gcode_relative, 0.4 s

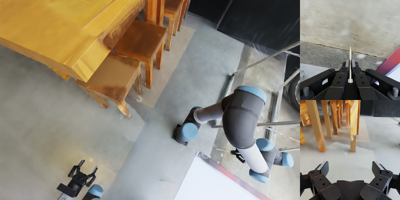R -472 -170 245, -10 93 -35, 99 10 0, 85. L 385 357 78, -41 -10 -91, 26 -97 -1, 3. Camera -187 79 1071, -18 34 -92, 88 47 0

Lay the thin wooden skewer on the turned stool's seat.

T1 G91 G1 X0.0 Y0.0 Z0.0 A0.0 B0.0 C0.0 S85.0
T2 G91 G1 X8.6 Y-69.4 Z45.8 A2.5 B-2.2 C-1.3 S0.0
